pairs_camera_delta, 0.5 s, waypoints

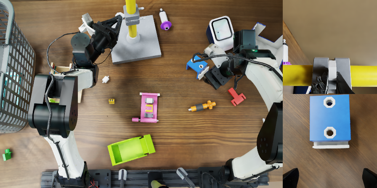R 267 -77 884, -24 6 97, 73 -64 22, 78. L -80 -260 834, 56 -79 24, 0 -29 -96, 8. Camera 903, 0 -29 -96

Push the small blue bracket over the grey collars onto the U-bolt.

R: position x=-6 y=-10 z=+1 rotation rx=+1.5 ry=+0.3 rz=-1.9 grip=+1 | L: position x=+4 y=-1 z=+1 rotation rx=-0.4 ry=+0.3 rz=+0.2 grip=-8
